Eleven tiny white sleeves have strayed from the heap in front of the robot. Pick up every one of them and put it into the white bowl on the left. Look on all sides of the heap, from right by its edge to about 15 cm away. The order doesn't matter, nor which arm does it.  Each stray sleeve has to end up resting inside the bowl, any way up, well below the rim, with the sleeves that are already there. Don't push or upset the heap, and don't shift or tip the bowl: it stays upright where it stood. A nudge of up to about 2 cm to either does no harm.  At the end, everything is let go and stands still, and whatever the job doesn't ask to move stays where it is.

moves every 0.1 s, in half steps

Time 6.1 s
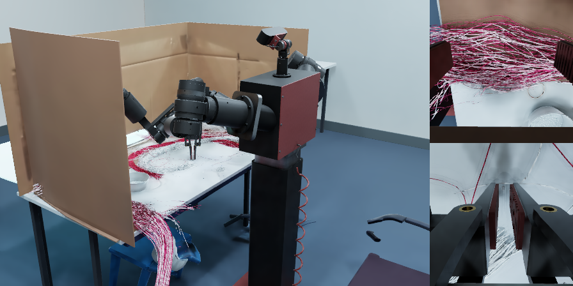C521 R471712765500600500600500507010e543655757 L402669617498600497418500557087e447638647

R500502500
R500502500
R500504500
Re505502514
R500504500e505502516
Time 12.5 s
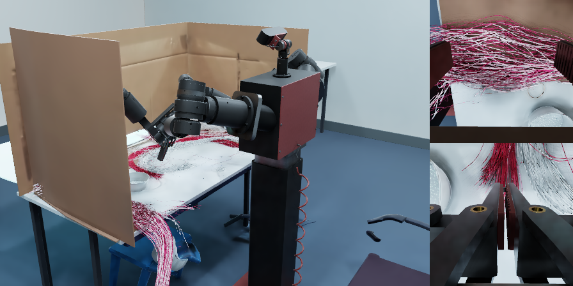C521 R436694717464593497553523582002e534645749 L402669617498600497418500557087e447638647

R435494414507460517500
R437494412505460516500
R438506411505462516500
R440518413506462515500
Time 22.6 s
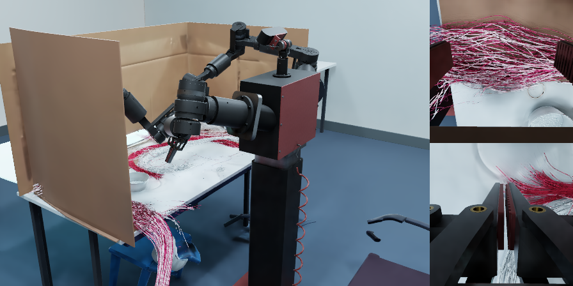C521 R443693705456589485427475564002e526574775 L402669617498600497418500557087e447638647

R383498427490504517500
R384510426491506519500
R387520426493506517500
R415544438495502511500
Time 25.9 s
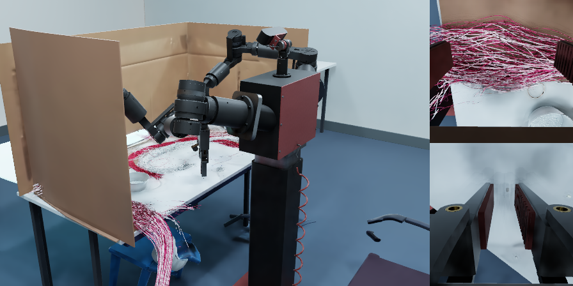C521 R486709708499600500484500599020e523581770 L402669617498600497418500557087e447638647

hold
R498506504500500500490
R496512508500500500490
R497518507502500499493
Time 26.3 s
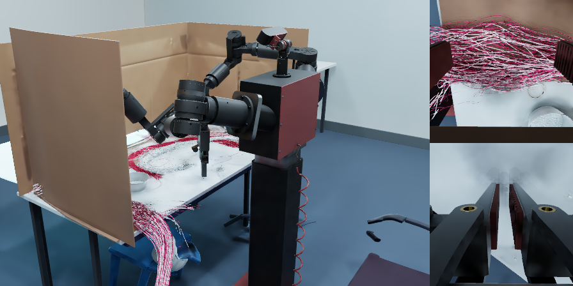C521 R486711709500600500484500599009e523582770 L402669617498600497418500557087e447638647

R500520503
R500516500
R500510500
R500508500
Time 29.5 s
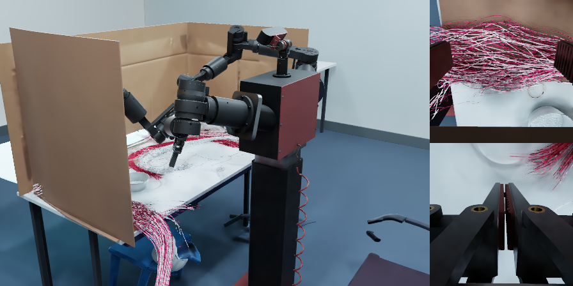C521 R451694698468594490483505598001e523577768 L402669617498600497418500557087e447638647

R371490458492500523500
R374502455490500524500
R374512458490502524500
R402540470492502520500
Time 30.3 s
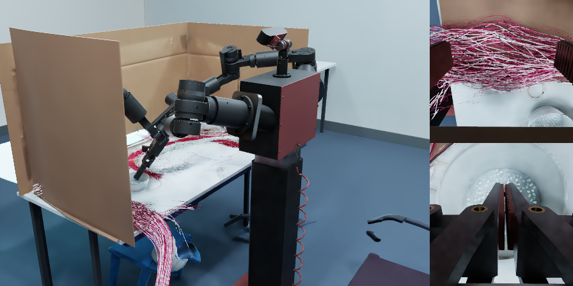C521 R413704687444581481481510598001e519598753 L402669617498600497418500557087e447638647

R500506500
hold
hold
R498498501500500500521
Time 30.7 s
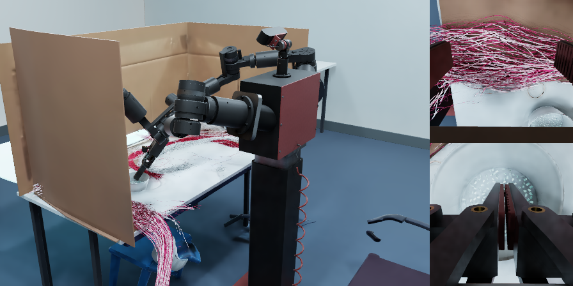C521 R413705687444581481482510598004e519598753 L402669617498600497418500557087e447638647

R498498501500500500521
R506490501500500500515
R511480505
R529458516504494499500
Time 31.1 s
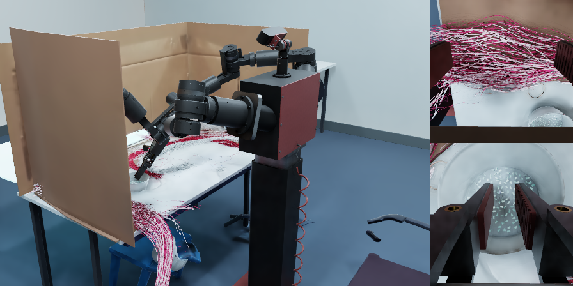C521 R415702687444581481481510598021e519595756 L402669617498600497418500557087e447638647

R544442527506490498500
R572450544513476491500
R597466559518462484500
R606484564519458479500
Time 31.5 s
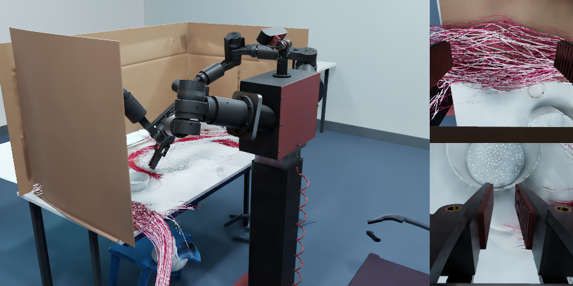C521 R432694697456587479459501591021e522584770 L402669617498600497418500557087e447638647

R610498566522454476500
R610504564524452475500
R609504562525448477500
R611508561525450477500
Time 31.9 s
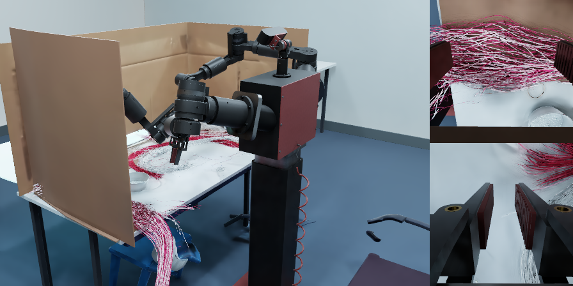C521 R456696710479597485426495567021e526580779 L402669617498600497418500557087e447638647

R612514560525452477500
R608526558522454479500
R605536557520460480500
R586544547515474487500
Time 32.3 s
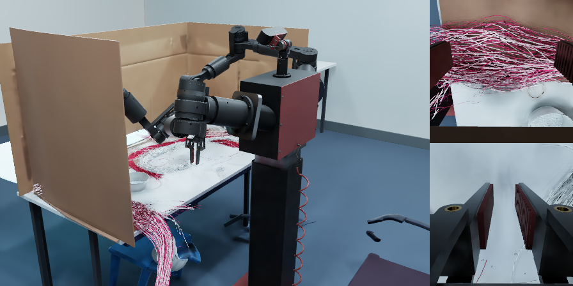C521 R478701722496600497408498540021e527578781 L402669617498600497418500557087e447638647

R565550535509484491500
R540540521502492496500
R520528510
R508514504
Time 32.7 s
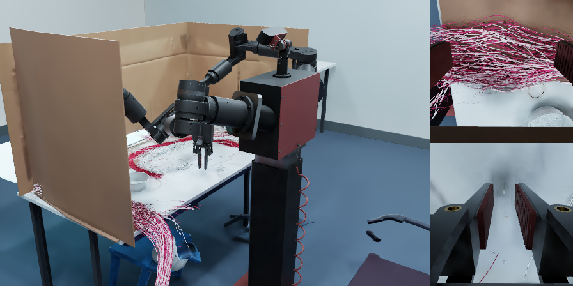C521 R485709726499600499406499535021e528580784 L402669617498600497418500557087e447638647

R504504502
hold
hold
R497506500500500500490
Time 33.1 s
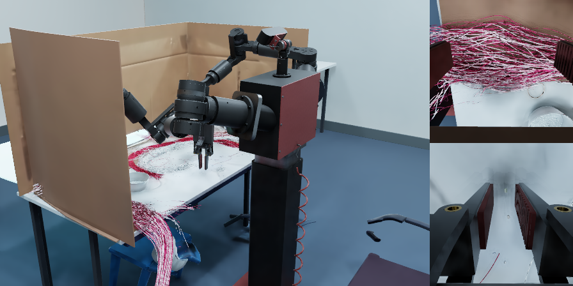C521 R486709726499600499406500535019e528581784 L402669617498600497418500557087e447638647

R494512499500500500490
R499516498500500500493
R500520500
R500516500
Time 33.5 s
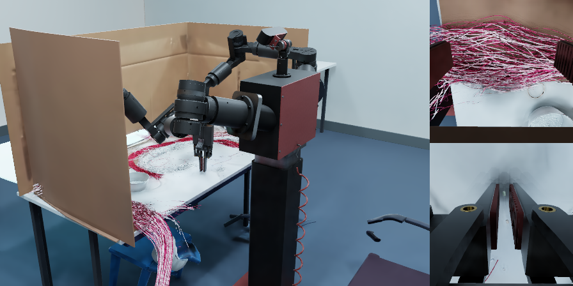C521 R485713726499600499406499535009e527583784 L402669617498600497418500557087e447638647

R502512499
R500508500
R500506500
hold
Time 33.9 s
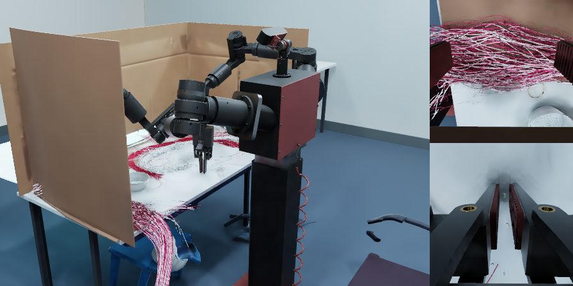C521 R485714726499600499407499535009e527584783 L402669617498600497418500557087e447638647

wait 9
R500502500
hold
hold
hold
hold
hold
hold
hold
R500500500502500499495
R500500500502500499495
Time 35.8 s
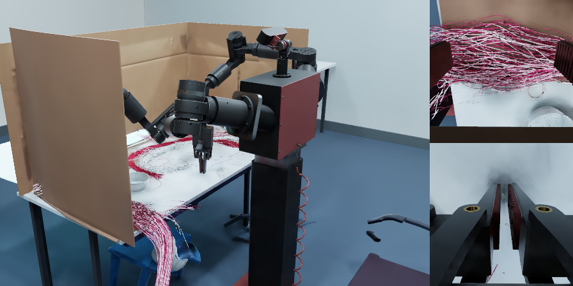C521 R485714726499600500407499536007e527584783 L402669617498600497418500557087e447638647

R502500499500500500495
hold
hold
hold
R501494502500500500509
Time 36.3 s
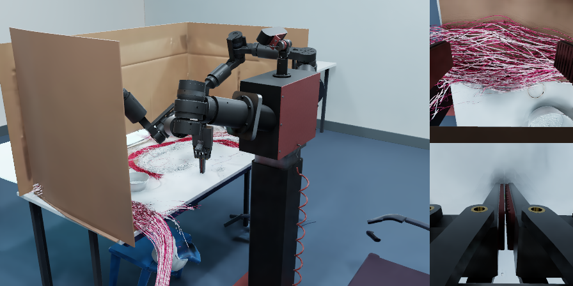C521 R485714726499600500407499536001e527584783 L402669617498600497418500557087e447638647

R500488500
R500478500
R500470500
R499480498
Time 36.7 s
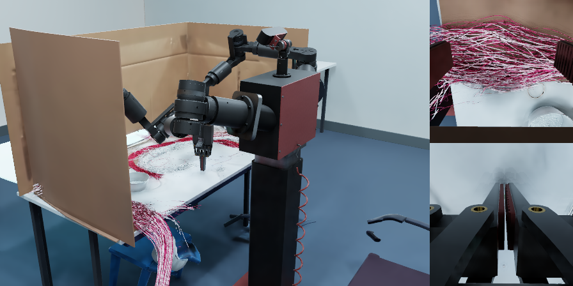C521 R485711726499600500407499536002e527582783 L402669617498600497418500557087e447638647

R497492500
hold
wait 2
R492492496497502507500
R484484492494506512500
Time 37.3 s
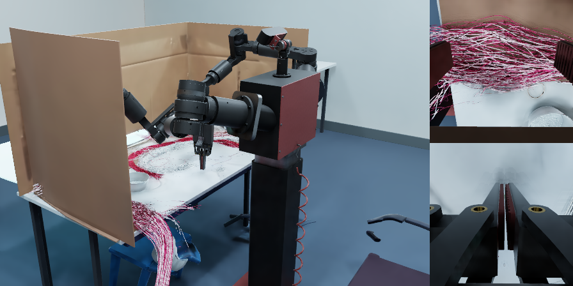C521 R484709725497600498407497537002e528580784 L402669617498600497418500557087e447638647

R462468481490510517500
R442456471488512521500
R417450454489510523500
R401452445489510523500
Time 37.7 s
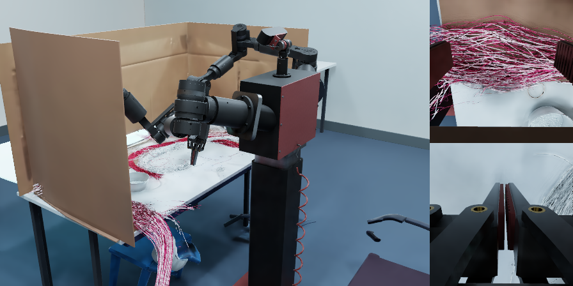C521 R474701720484598492411489545002e530576786 L402669617498600497418500557087e447638647

R389462439488512521500
R385470437488512521500
R386480434486512522500
R388488433489510523500
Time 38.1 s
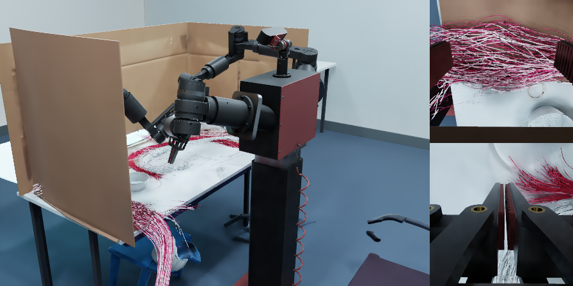C521 R446694705464592485420478555002e525579777 L402669617498600497418500557087e447638647

R388492433489512523500
R386494432488512521500
R392510435488510521500
R393526437488512521500
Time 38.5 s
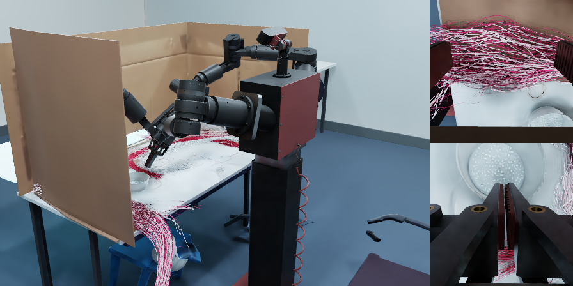C521 R422694692448584481429471564002e521588764 L402669617498600497418500557087e447638647

R418546451490508517500
R443560462494506512500
R470550475496504508500
R482534486496504505500
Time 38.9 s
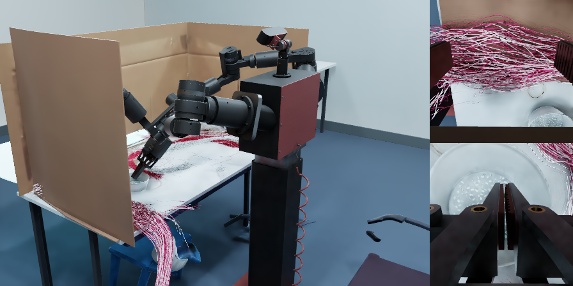C521 R411703685441578480435468569002e519599754 L402669617498600497418500557087e447638647

R493516493
R500506497
hold
hold
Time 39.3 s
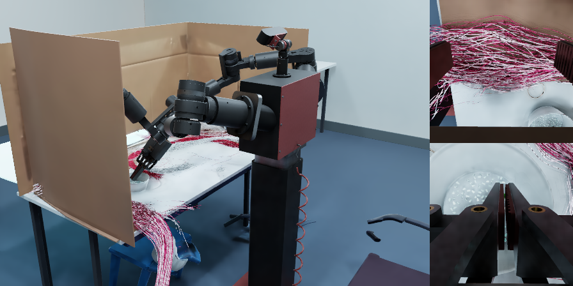C521 R409704685440577480436468570002e519600752 L402669617498600497418500557087e447638647

R500500500500500500520
R500500500500500500520
R501494502500500500515
R505488504
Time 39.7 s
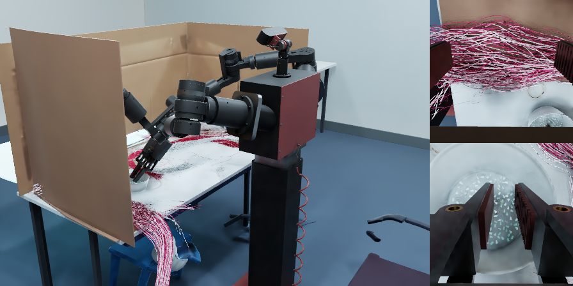C521 R410704685440577480436468570020e519599753 L402669617498600497418500557087e447638647

R515476507
R518462514
R533456525498512497500
R547452535493526493500
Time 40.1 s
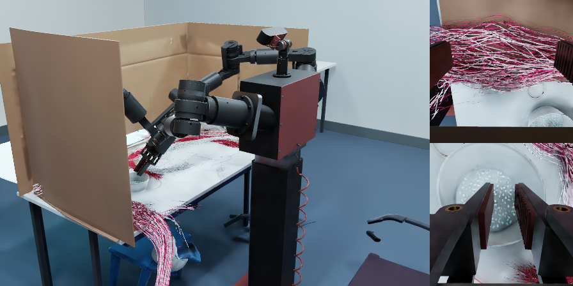C521 R416697688440578482441473576020e520591758 L402669617498600497418500557087e447638647

R562464541490540490500
R574480548488552487500
R579492551488558484500e505466511
R581500550484564482500e504480509
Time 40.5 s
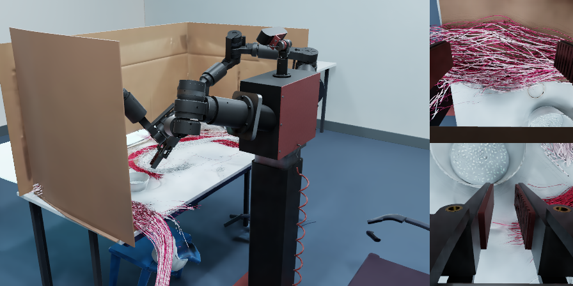C521 R432694699446584497477488597020e521581761 L402669617498600497418500557087e447638647

R581504550482570481500
R581502550480572480500
R580502549479574478500
R578502550479576478500
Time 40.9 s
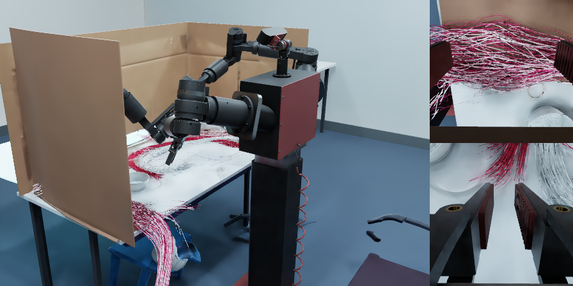C521 R449695710462592510533504594020e522578764 L402669617498600497418500557087e447638647

R579504551479576478500
R580506553478576476500
R579510551479574478500
R579512551480570480500
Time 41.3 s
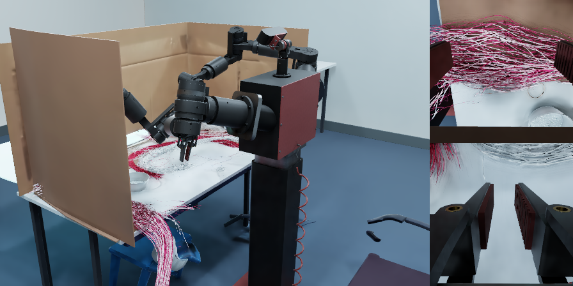C521 R466696720483598510580508559020e524579773 L402669617498600497418500557087e447638647

R580520553482564481500
R577526555483560483500
R568532547485548486500
R559538541489536488500
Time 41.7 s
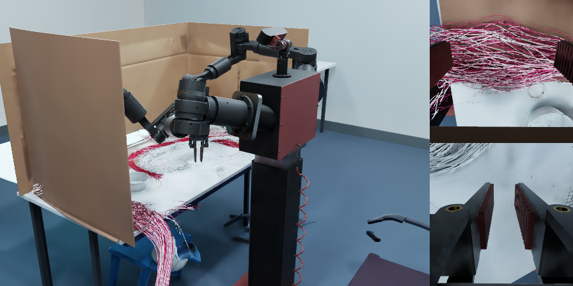C521 R481702731497600502598502521020e529581787 L402669617498600497418500557087e447638647

R545538532495518494500
R532536524
R519526513
R511518505
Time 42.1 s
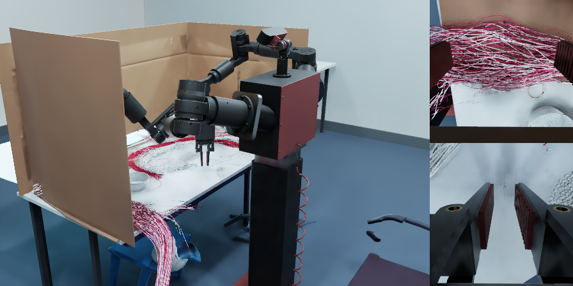C521 R487708734500600501599500517020e531583792 L402669617498600497418500557087e447638647

R504508502
hold
hold
hold
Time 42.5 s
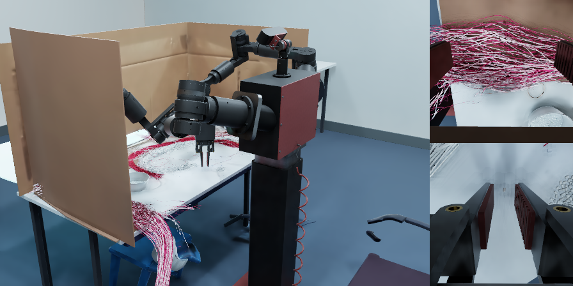C521 R487709735500600501599500516020e531584792 L402669617498600497418500557087e447638647

R501508502500500500490
R501514504500500500490
R501518504500500500493
R501518502
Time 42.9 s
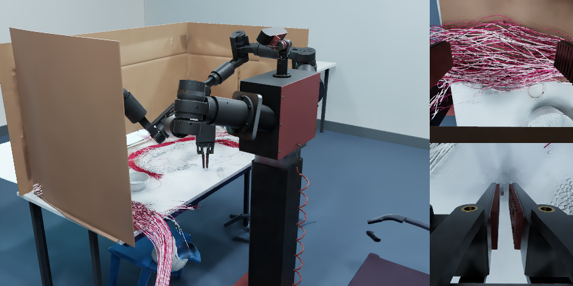C521 R488712735500600500599500516009e532585792 L402669617498600497418500557087e447638647

R502516499
R500512500
R500508500
R500506500
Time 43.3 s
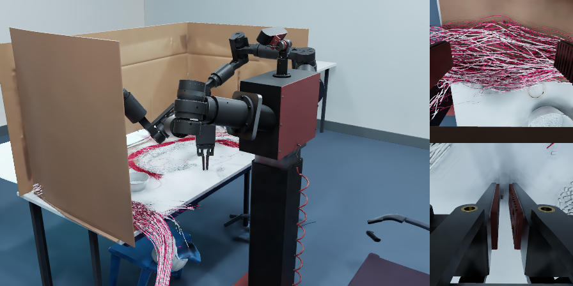C521 R488714735500600500599500516009e531586792 L402669617498600497418500557087e447638647

hold
hold
hold
hold
R500500500500500500495
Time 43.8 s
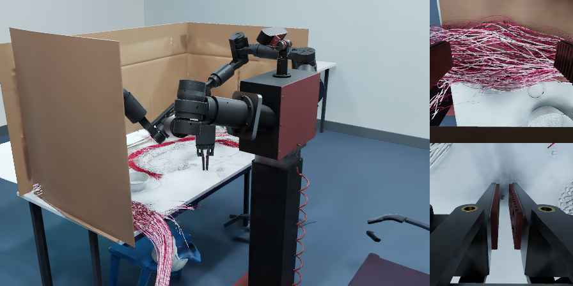C521 R488714735500600500599500516008e531587792 L402669617498600497418500557087e447638647

R500500500500500500495
R500500500500500500495
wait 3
R502494499500500500509
R500488500
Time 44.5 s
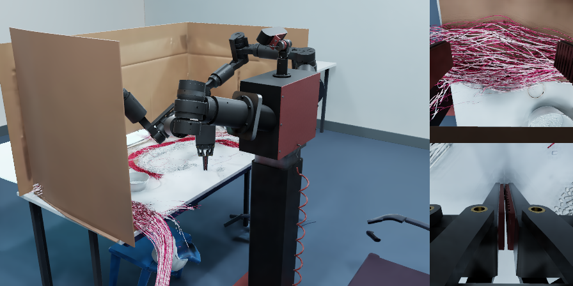C521 R487714735500600500599500516002e531586792 L402669617498600497418500557087e447638647

R500478500
R500470500
R498478501
R497492500
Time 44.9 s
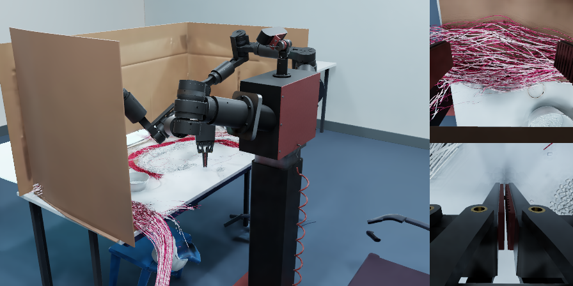C521 R487710735499600501599501516002e532584792 L402669617498600497418500557087e447638647

hold
hold
R493490493502488506500
R483482487504476512500
R461468474506466518500
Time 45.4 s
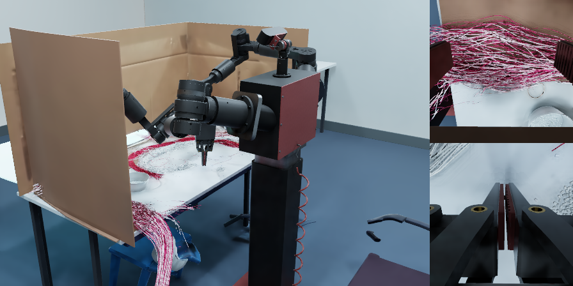C521 R485707734494600502596505528002e531582791 L402669617498600497418500557087e447638647

R440454462507458520500
R416450442506454523500
R398452431508456524500
R390464426508456524500
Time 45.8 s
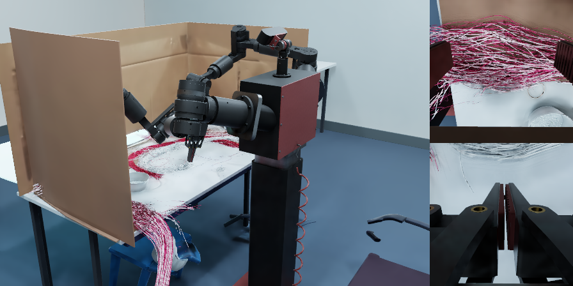C521 R467698722477597503579517559002e528578782 L402669617498600497418500557087e447638647

R388474423506456523500
R388484423506458523500
R388490423506458523500
R389492422506456523500
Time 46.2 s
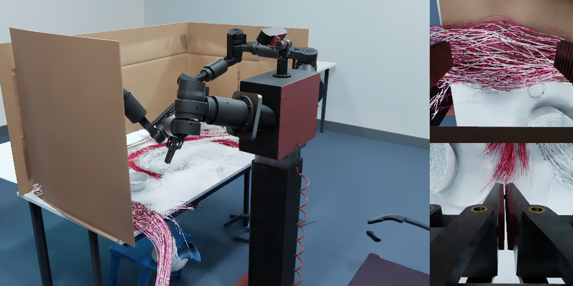C521 R442694706460592497550524583002e523582770 L402669617498600497418500557087e447638647

R389494422505458521500
R391506424505458521500
R393516424505460521500
R423542437505468516500
